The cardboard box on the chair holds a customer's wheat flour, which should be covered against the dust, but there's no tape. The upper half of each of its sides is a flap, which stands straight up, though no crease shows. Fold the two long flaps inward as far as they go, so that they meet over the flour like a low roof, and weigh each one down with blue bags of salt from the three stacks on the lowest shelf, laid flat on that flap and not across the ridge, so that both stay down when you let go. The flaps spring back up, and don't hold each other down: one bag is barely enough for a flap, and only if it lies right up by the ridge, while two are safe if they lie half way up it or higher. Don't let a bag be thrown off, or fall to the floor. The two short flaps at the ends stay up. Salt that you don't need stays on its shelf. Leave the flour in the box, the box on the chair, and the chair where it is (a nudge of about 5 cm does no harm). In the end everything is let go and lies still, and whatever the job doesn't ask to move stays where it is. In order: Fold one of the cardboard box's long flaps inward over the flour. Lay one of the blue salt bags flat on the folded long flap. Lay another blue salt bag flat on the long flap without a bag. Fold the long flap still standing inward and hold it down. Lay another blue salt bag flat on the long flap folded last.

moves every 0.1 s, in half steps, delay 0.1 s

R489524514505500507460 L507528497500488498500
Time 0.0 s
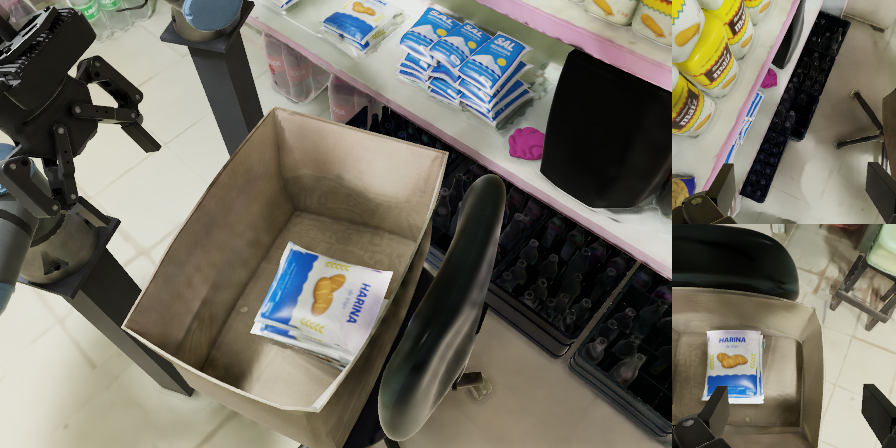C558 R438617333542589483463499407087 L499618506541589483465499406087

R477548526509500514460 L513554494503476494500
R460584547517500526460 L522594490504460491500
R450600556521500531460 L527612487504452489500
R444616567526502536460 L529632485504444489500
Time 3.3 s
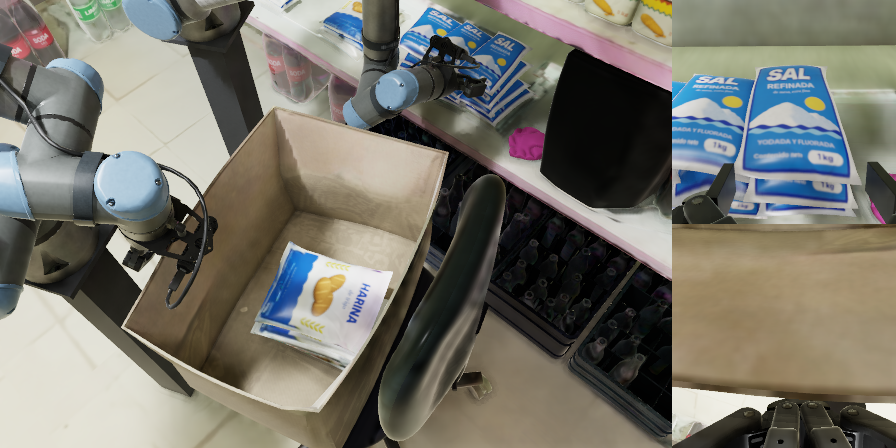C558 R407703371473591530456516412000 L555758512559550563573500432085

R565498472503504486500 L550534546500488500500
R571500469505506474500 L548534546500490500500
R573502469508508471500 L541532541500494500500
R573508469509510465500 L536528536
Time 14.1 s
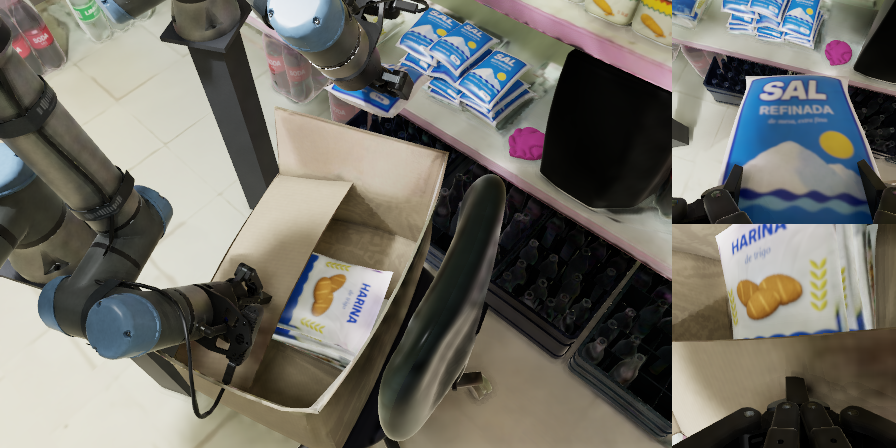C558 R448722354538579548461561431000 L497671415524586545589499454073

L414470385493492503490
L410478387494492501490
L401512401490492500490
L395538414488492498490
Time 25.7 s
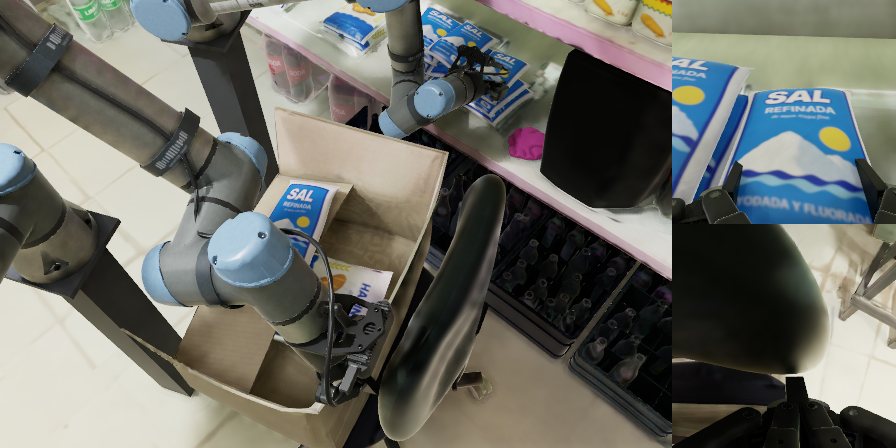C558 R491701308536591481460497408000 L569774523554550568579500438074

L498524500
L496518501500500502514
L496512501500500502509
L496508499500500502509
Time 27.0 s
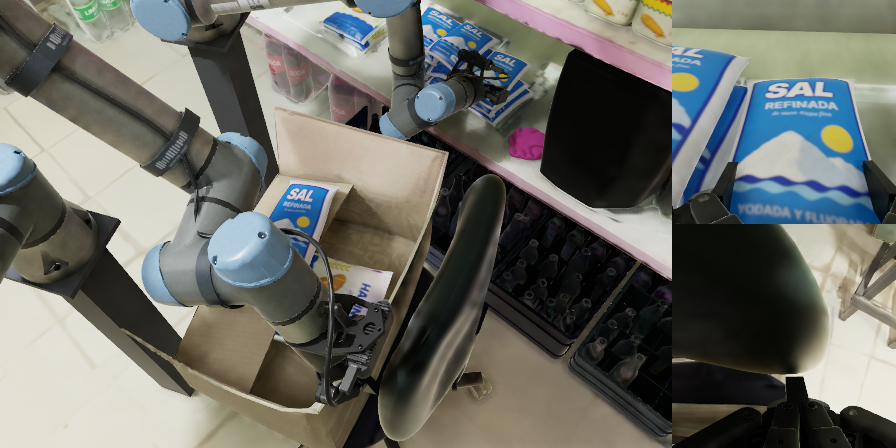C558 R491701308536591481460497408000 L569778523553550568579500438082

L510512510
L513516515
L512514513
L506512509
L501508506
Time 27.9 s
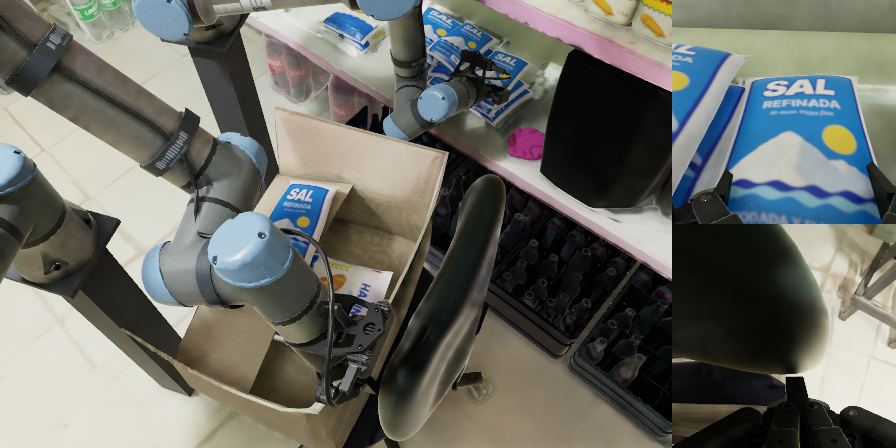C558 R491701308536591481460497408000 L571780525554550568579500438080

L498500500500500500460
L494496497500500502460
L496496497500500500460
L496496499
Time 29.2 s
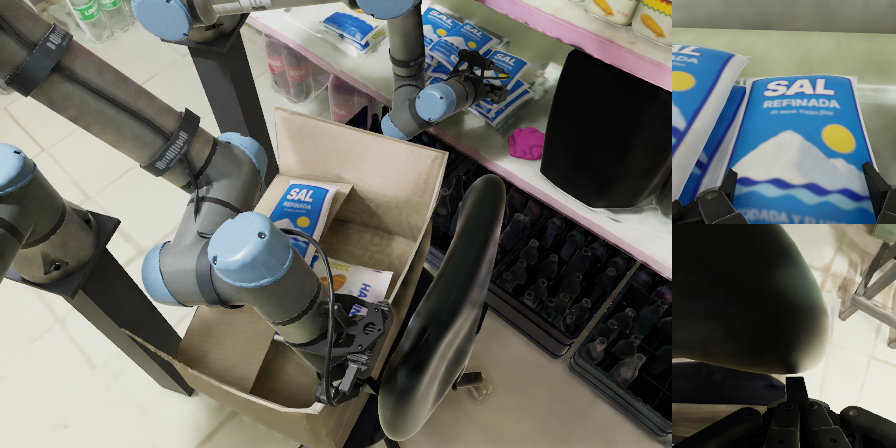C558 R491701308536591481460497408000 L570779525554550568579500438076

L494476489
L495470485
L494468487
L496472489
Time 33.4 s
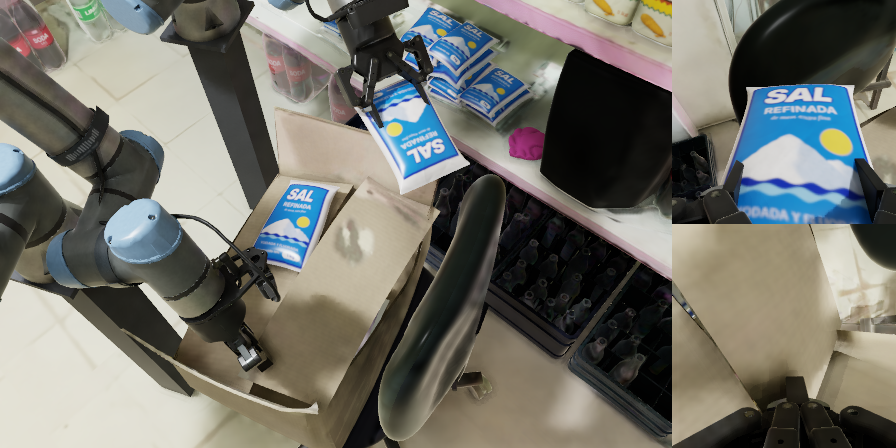C558 R452715322530593480547467418000 L507674397530565430408500461073

R496504501 L445538363507564516490
R496504501 L445542363507564518490
R496504501 L442554368506562522490
R496504501 L442558370505564525490
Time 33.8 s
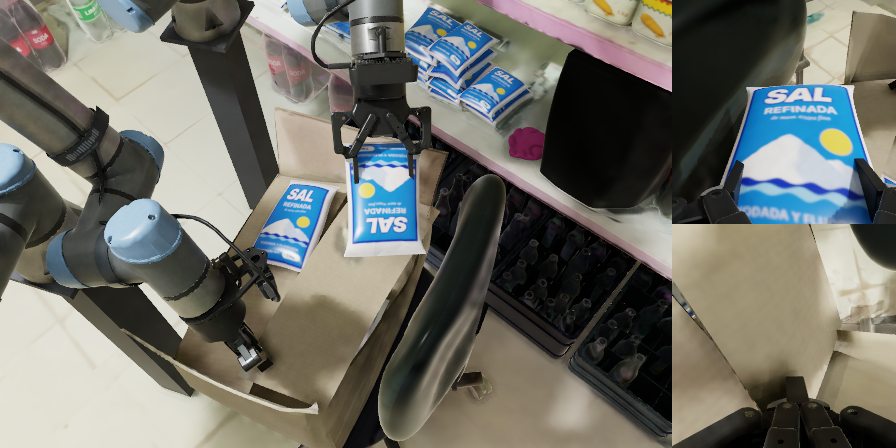C558 R452715322530593480547467418000 L497680372494569428400492500073

R496504501 L440564380505560525490
R496504501 L439564384505558525490
R496504501 L438570410504544519490
R496504501 L438574431503532515490
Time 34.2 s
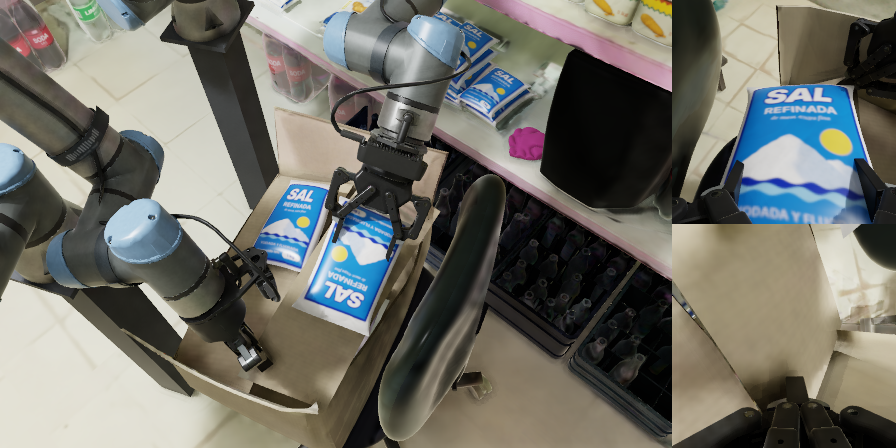C558 R452715322530593480547467418000 L487691351459568439409477535073

R496504501 L448576474503514507490
R496504501 L462572497501506504490
R496504501 L475566515
R496504501 L481560515
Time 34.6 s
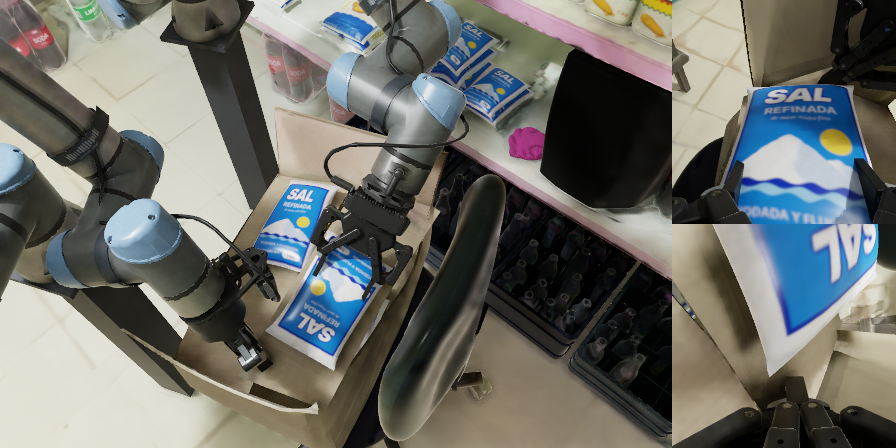C558 R452715322530593480547467418000 L479703346450567445414472544073

R496504501 L484550511
R498504500 L484550509
L489534506
L491520502
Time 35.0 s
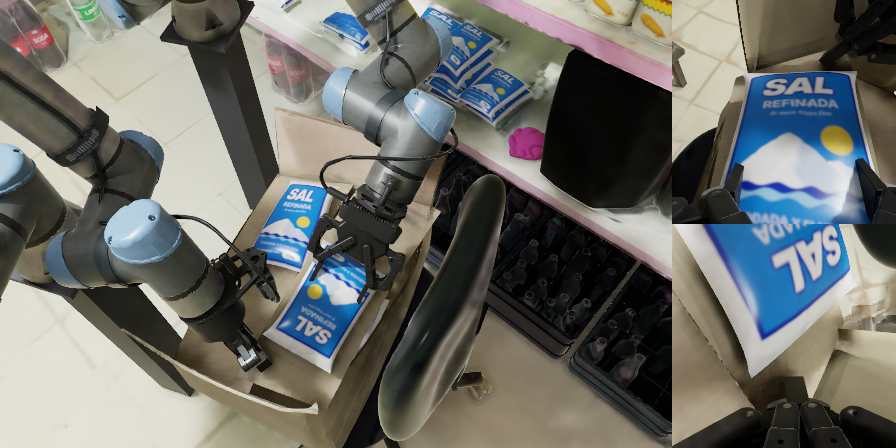C558 R451715322530593480548467418000 L476711348450567445414473544072

L494508501
L494508501
L496506501
L496506501
L496504501
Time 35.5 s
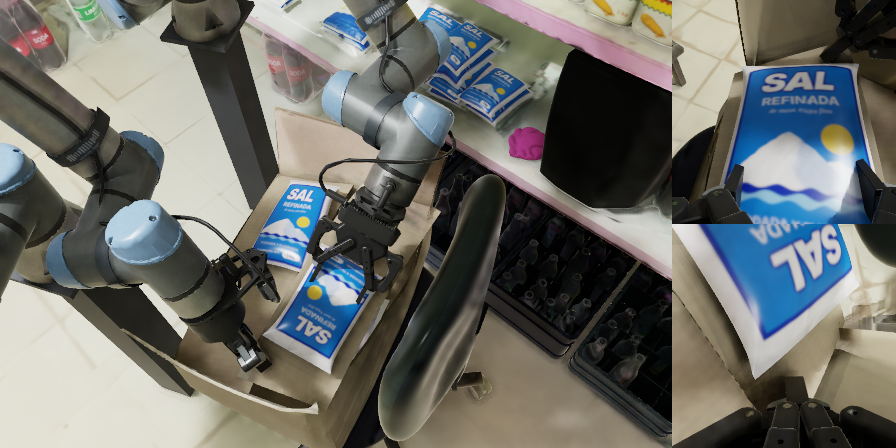C558 R451715322530593480548467418000 L476712348450567445414472544072

L496504499
L498504500
L498502500500500500515
L498502500500500500515
L498502500500500500515
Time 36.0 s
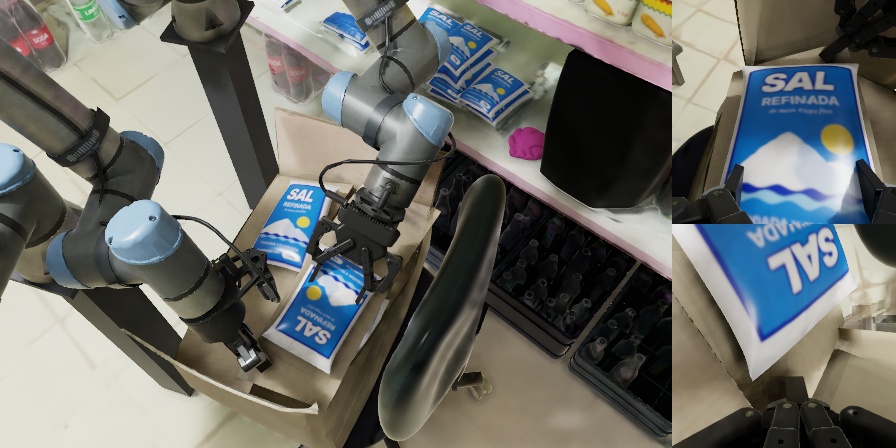C558 R451715322530593480548467418000 L476713348450567445415472544075

L500502500500500500510
hold
hold
hold
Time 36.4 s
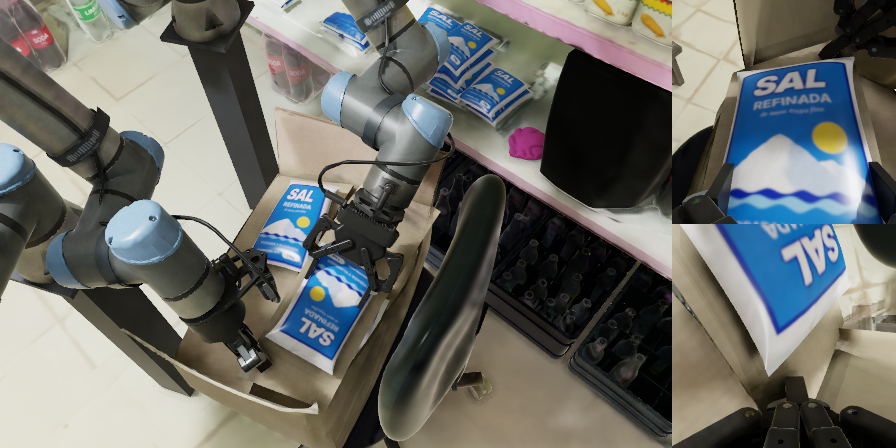C558 R451715322530593480548467418000 L475713348450567445415472544087

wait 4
L507474495
L516448491
L535412501498496498500
L545398511499490494500
L559402552499480485500
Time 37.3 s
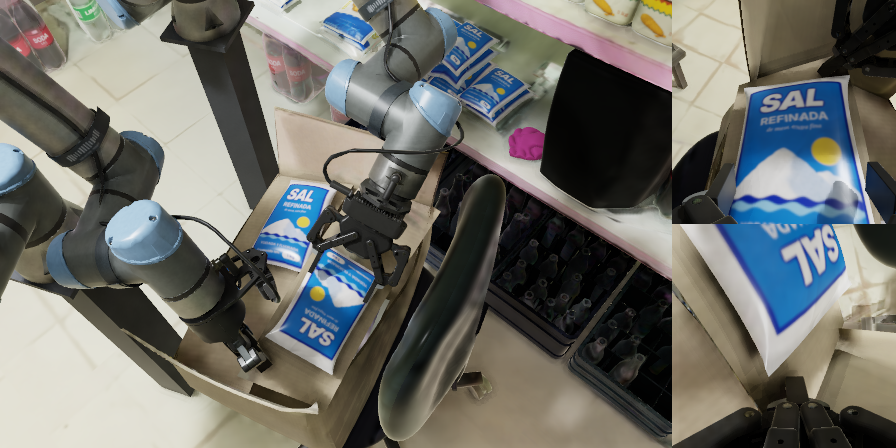C558 R451715322530593480548467418000 L479704348451567444414472543087

L565416582500472480500
L573424608499466475500
L573424606499464473500
L571434614499462475500
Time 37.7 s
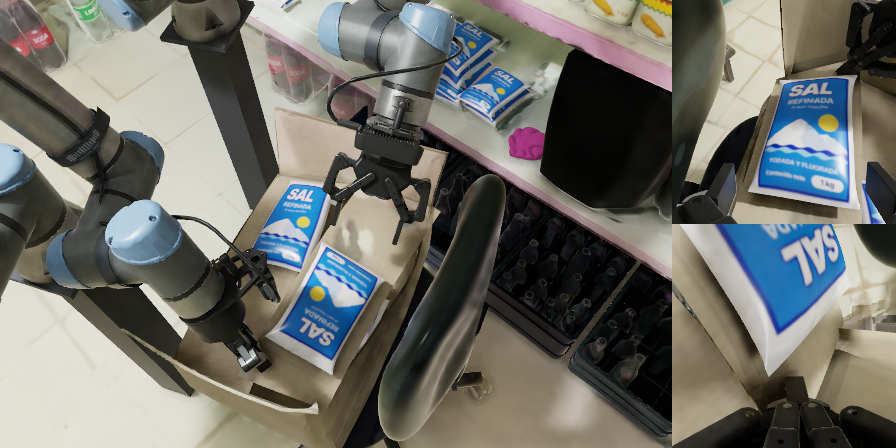C558 R451715322530593480548467418000 L491689362470572437405484527087

L571442618498458479500
L570460624499454484500
L569470626500450488500
L566486631500446490500
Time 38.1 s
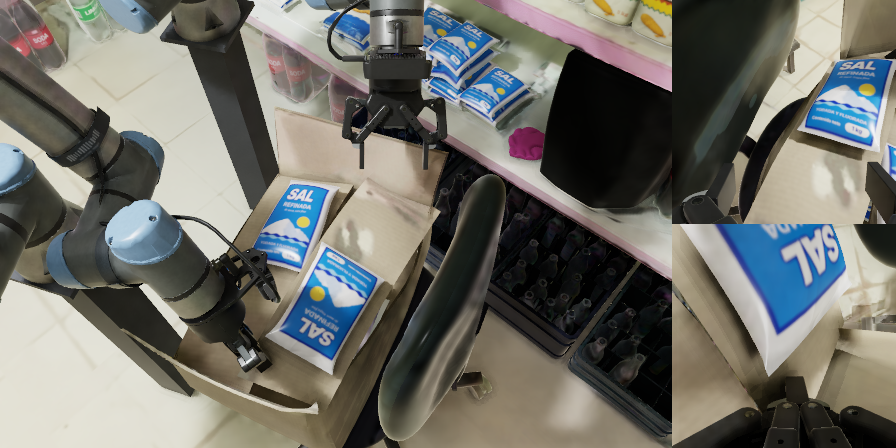C558 R451715322530593480548467418000 L504680384497573432400496500087

L565494635499444494500
L561510634499442496500
L559520634498440498500
L556538629498438498500
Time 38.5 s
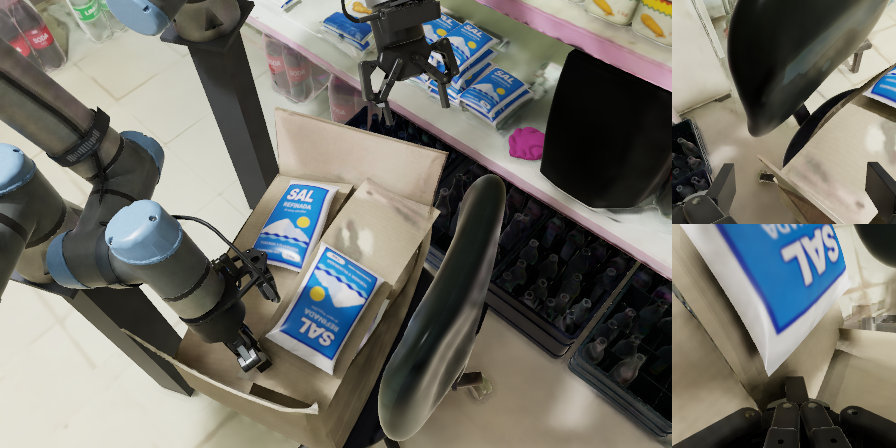C558 R451715322530593480548467418000 L515681408523573436406499466087

L554548629497436495500
L551564622497434495500
L548578617497434495500
L544590610497434495500
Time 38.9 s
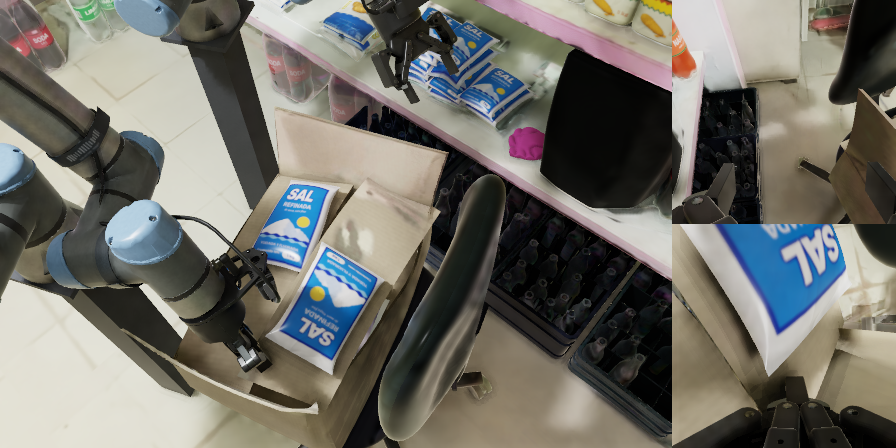C558 R451715322530593480548467418000 L525690431549571449427501431087

L542596606497434493500
L539602601498434491500
L538606597498434491500
L535610592498436491500
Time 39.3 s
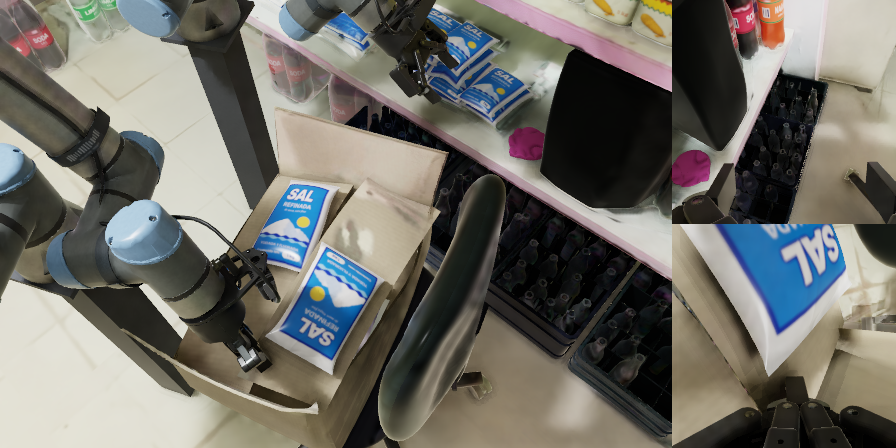C558 R451715322530593480548467418000 L533708450569568473462502408087

L535610592498436491500
L537610591498440491500
L537610591498440489500
L538610589500444490500
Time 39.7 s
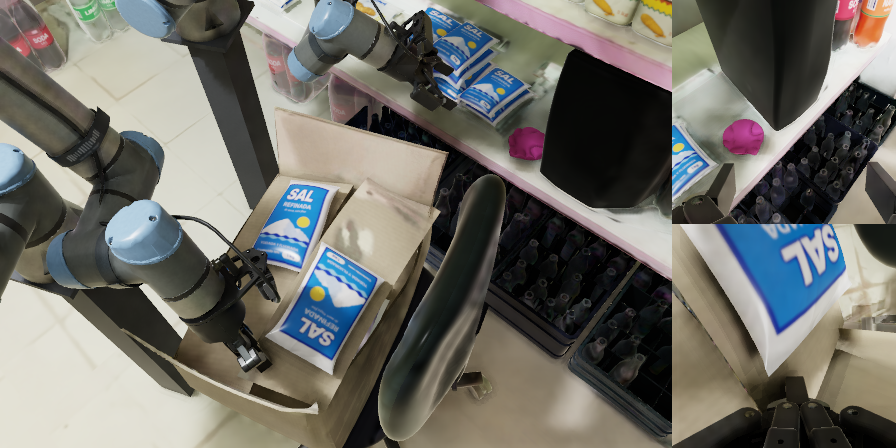C558 R451715322530593480548467418000 L539728467577563502501501400087

L538610589502444490500
L538610589504448491500
L538610589504448491500
L538612589504450491500
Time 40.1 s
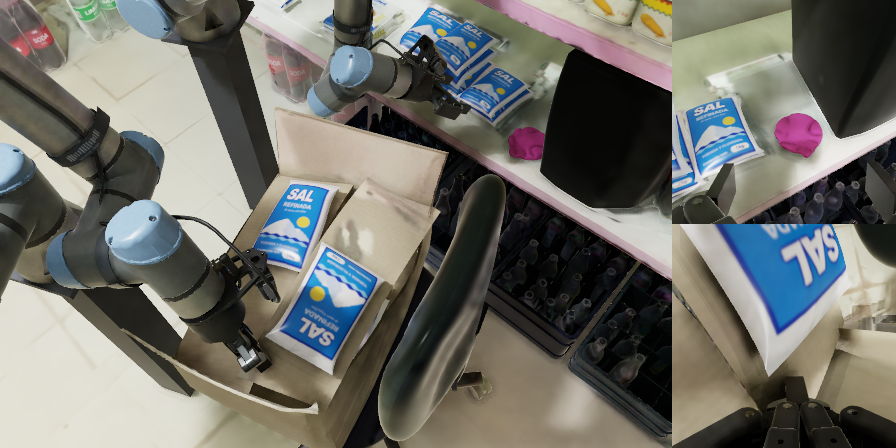C558 R451715322530593480548467418000 L546748483576558529535502406087

L538612587504450491500
L537608583504454491500
L534602578504456491500
L527580562503466493500
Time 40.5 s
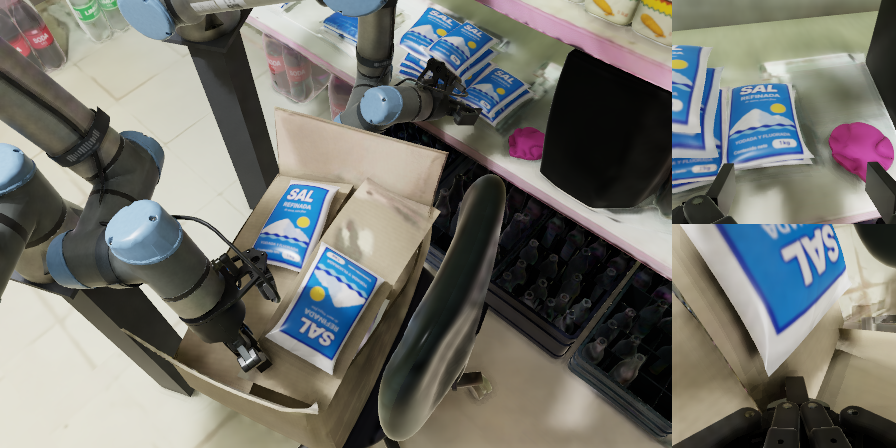C558 R451715322530593480548467418000 L553768499567553552561501421087

L519560547503472494500
L510530524502486498500
L504512511500494500500
hold
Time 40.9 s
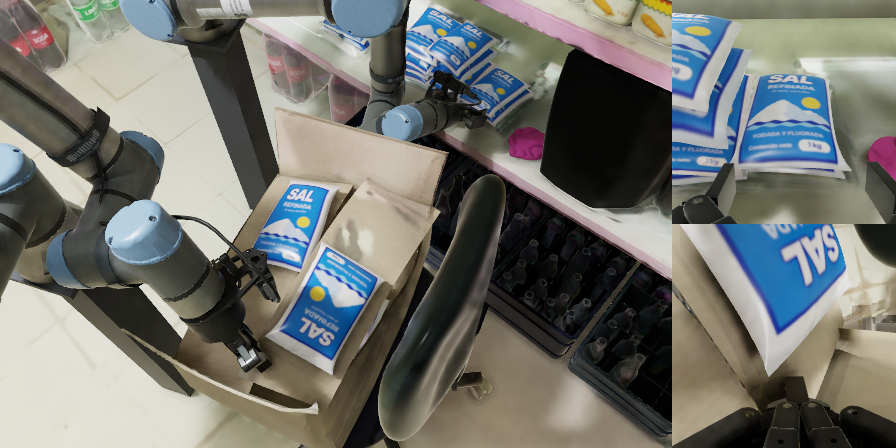C558 R451715322530593480548467418000 L556778506559550563573500431087

hold
L504496499
L504496499
L504496499
hold
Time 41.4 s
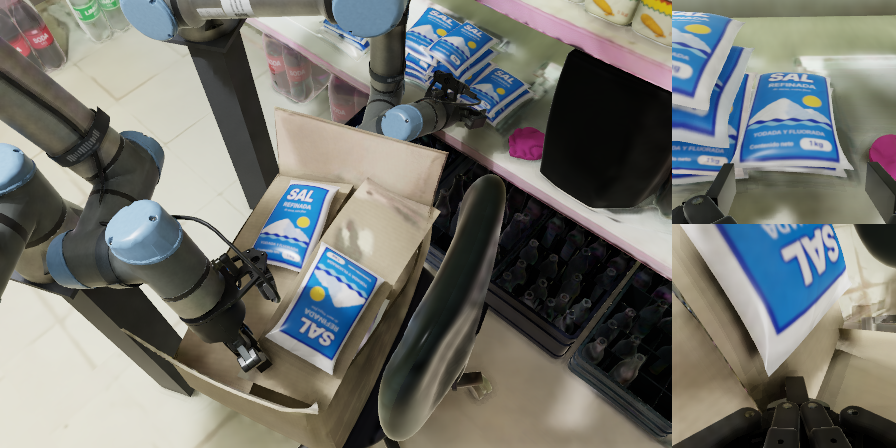C558 R451715322530593480548467418000 L556778507559551563573500431087

hold
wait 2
L513510515500496500496
L524522531500494500500
L539536548500490500500
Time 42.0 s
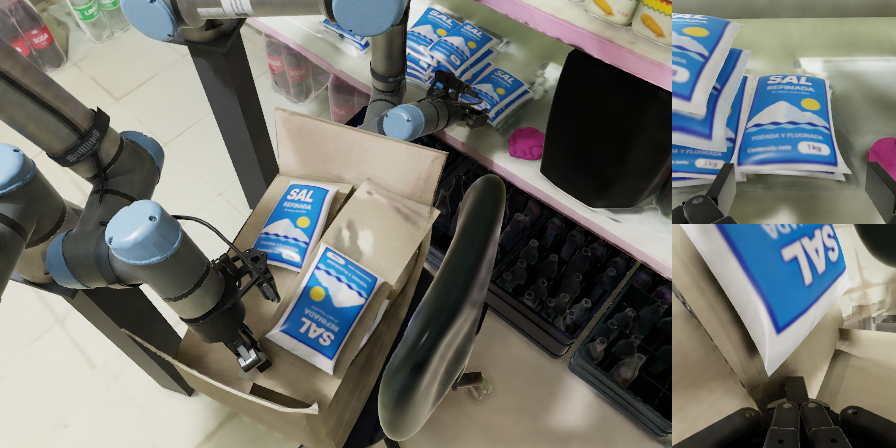C558 R451715322530593480548467418000 L558779508559550563573500432085

L539544552500490500500
L541542549500492500500
L536540544
L532536537
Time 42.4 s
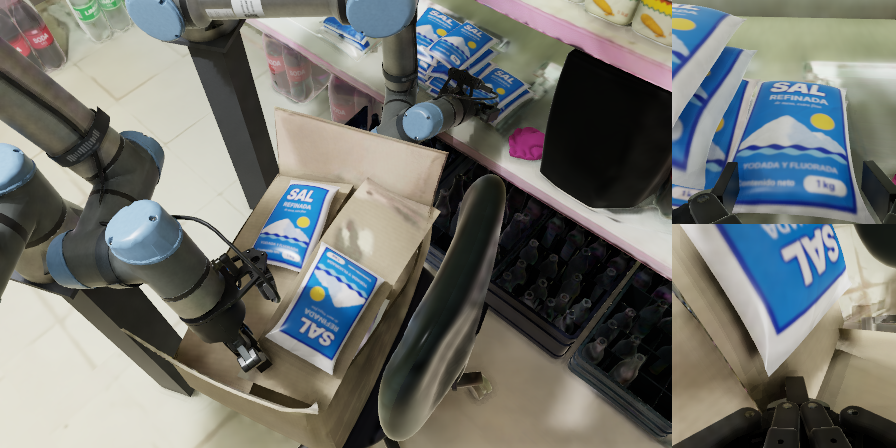C558 R451715322530593480548467418000 L565785517555550567577499436083

L528534532
L525530527
L526528525
L513520519
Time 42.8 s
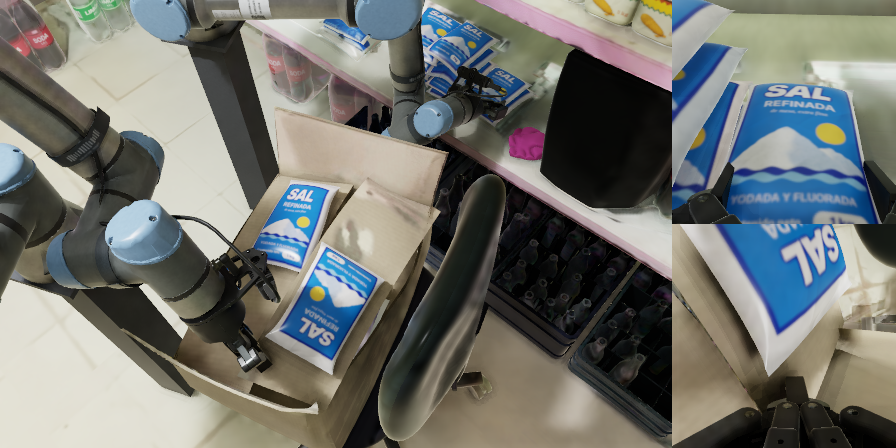C558 R451715322530593480548467418000 L571789522555550567577499436083

L503512507
L496508501
L496508501
L496508501500500502460
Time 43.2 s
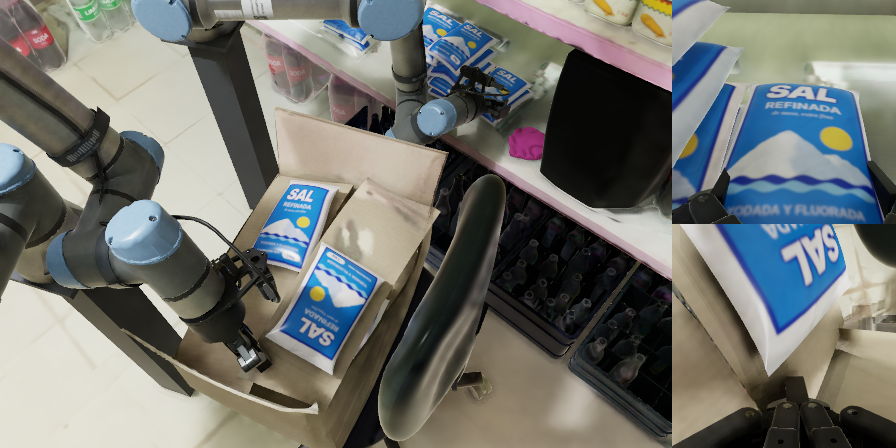C558 R451715322530593480548467418000 L573791524555550567577499436083

L496506501500500502460
L496506499500500502460
L496506499500500502460
L498506500500500502460
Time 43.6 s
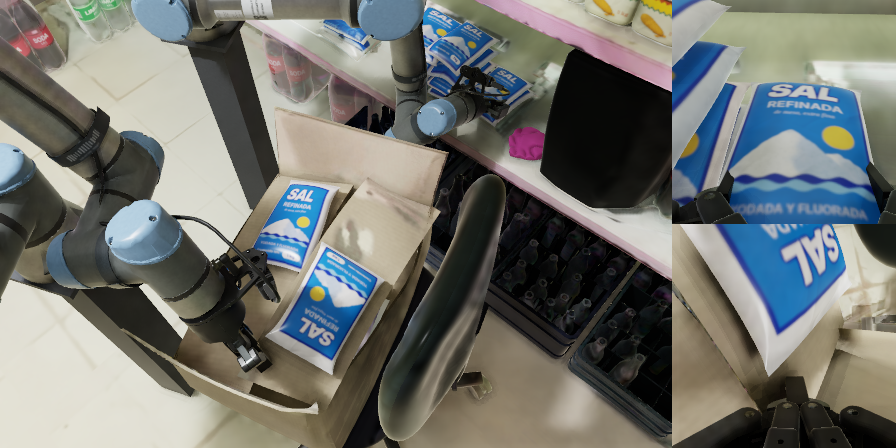C558 R451715322530593480548467418000 L572791524555550567577500436078

L498506500500500502460
L498506500500500500460
L498506500
L498506500
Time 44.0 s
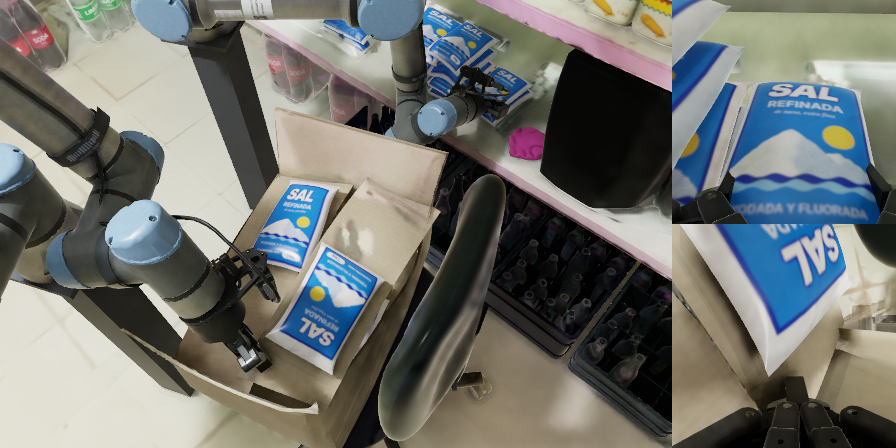C558 R451715322530593480548467418000 L572791524555550567577500437077

L496506499
L496506499
L496506499
L496506499
L496506499
L496506499
L494500497
L493496495
L490488490
L490482488
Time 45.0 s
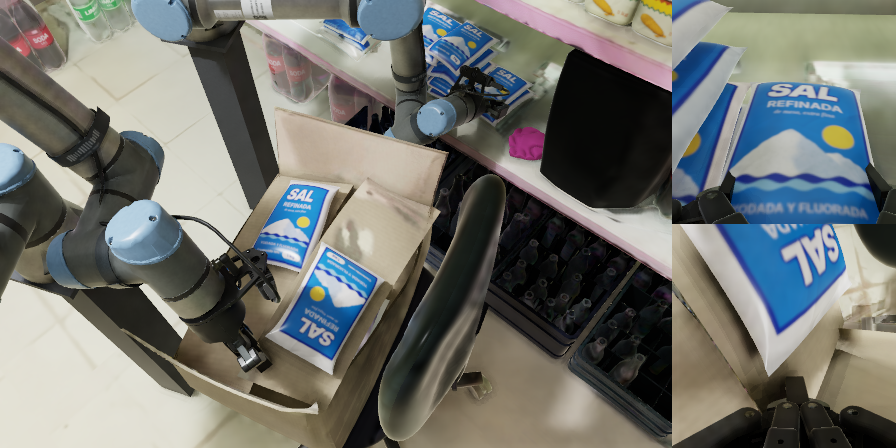C558 R451715322530593480548467418000 L572790523555550567577500437077

L490474488
L492470488
L496480491
L499490496
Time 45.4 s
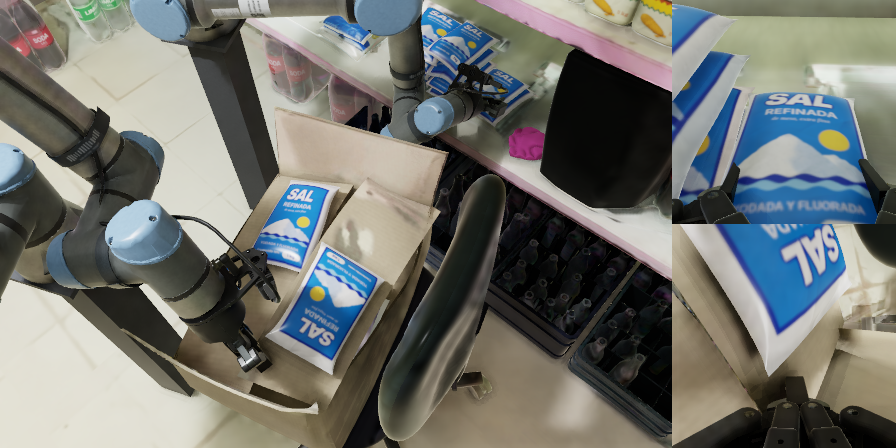C558 R451715322530593480548467418000 L570786521555550567577500436075

hold
hold
hold
hold
